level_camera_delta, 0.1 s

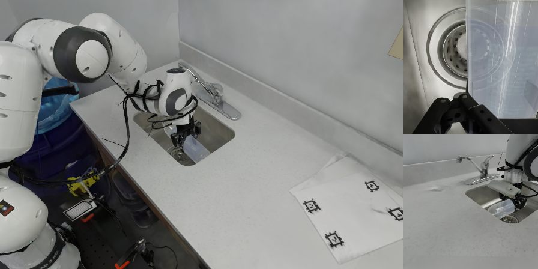R -56 786 753, 9 99 -12, 75 1 66, 65. Camera 676, 0 69 73, 100 0 0

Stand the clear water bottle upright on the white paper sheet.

R495390497518502512460
